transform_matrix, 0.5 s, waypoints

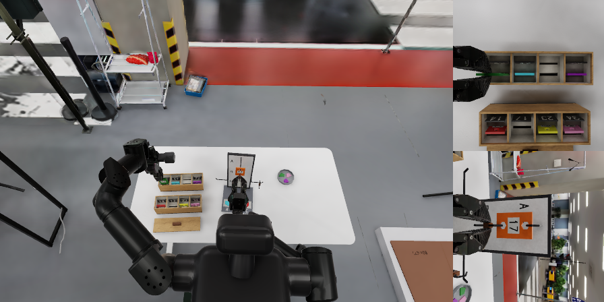R 464 -5 242, 98 -4 -17, -4 -100 0, 9. L 513 410 125, 2 -11 -99, -100 -8 -1, 5. Camera -123 37 1324, 57 2 -82, 4 -100 0
right matrix: 0.170 -0.044 0.984 0.464 -0.006 -0.999 -0.044 -0.005 0.985 0.001 -0.170 0.242; gripper: 0.009
left matrix: 0.077 -0.997 0.016 0.513 -0.991 -0.079 -0.106 0.410 0.107 -0.007 -0.994 0.125; gripper: 0.005

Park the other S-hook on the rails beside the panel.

right matrix: 0.169 -0.043 0.985 0.451 -0.006 -0.999 -0.043 -0.004 0.986 0.002 -0.169 0.246; gripper: 0.000
left matrix: 0.078 -0.997 0.018 0.515 -0.991 -0.079 -0.108 0.411 0.109 -0.009 -0.994 0.115; gripper: 0.000
